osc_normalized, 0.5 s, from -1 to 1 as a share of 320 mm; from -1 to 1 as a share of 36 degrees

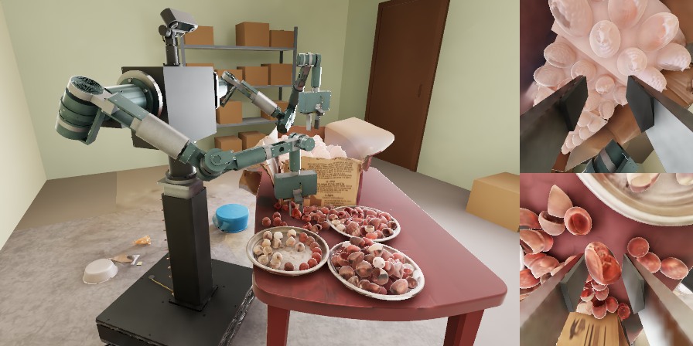R 461 45 65, 4 6 -100, -88 -47 -7, 35. L 450 374 327, 0 0 -100, -58 -82 0, 40. Camera 672 -925 578, -32 88 -34, 94 34 0

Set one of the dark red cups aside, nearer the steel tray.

[-0.003, 0.001, -0.072, 0.004, 0.000, 0.002, 0.21, 0.000, 0.000, 0.000, 0.000, 0.000, 0.000, 0.00]
